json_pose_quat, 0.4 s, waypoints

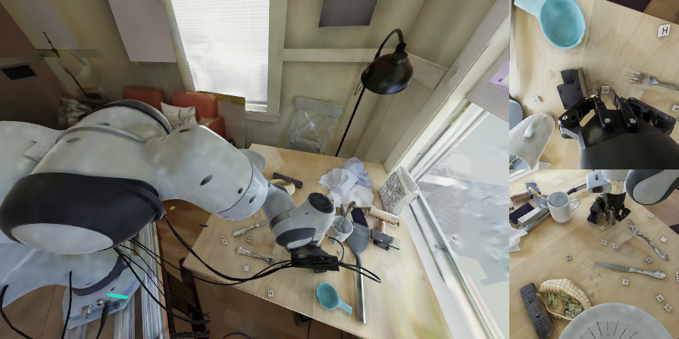R 591 -230 24, -1 0 -100, -83 56 0, 29. Camera 330 -358 709, 35 64 -68, 87 -49 -2
{"arm": {"position": [0.591, -0.230, 0.024], "rotation": [0.003, 0.471, -0.882, 0.000], "gripper": 0.029}}

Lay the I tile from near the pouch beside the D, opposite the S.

{"arm": {"position": [0.589, -0.229, 0.015], "rotation": [0.002, 0.474, -0.881, -0.001]}}
